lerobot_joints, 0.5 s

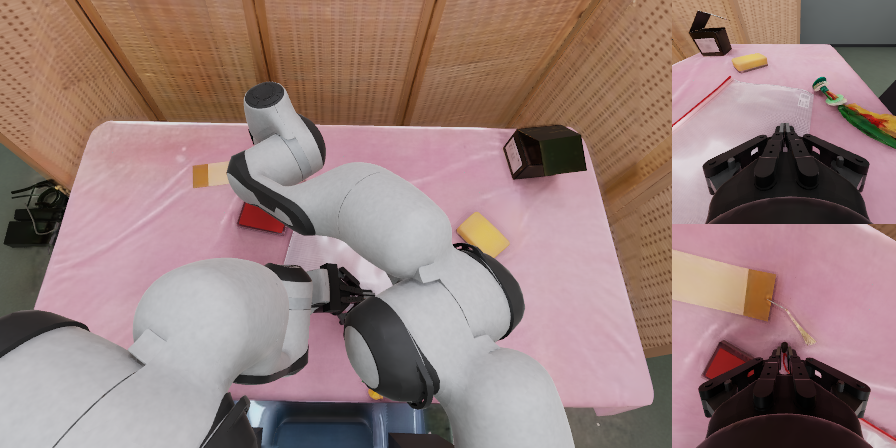R joints 18 59 17 -66 -17 123 -32, 665 119 30, -1 0 -100, 40 -92 0, 9. L joints -34 26 7 -140 -115 128 118, 390 -86 24, 10 -82 -56, -99 -12 -1, 1. Camera 233 -13 862, 37 0 -93, 3 -100 1
{"right_j1.pos": 18.1, "right_j2.pos": 59.5, "right_j3.pos": 16.9, "right_j4.pos": -66.2, "right_j5.pos": -17.3, "right_j6.pos": 122.9, "right_j7.pos": -32.3, "right_grip.pos": 11, "left_j1.pos": -33.5, "left_j2.pos": 26.0, "left_j3.pos": 6.6, "left_j4.pos": -139.9, "left_j5.pos": -115.2, "left_j6.pos": 128.4, "left_j7.pos": 118.4, "left_grip.pos": 2}

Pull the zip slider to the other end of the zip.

{"right_j1.pos": 18.1, "right_j2.pos": 58.4, "right_j3.pos": 16.9, "right_j4.pos": -66.7, "right_j5.pos": -17.3, "right_j6.pos": 122.5, "right_j7.pos": -32.4, "right_grip.pos": 58, "left_j1.pos": -33.8, "left_j2.pos": 26.0, "left_j3.pos": 6.4, "left_j4.pos": -139.7, "left_j5.pos": -114.7, "left_j6.pos": 130.0, "left_j7.pos": 117.4, "left_grip.pos": 49}
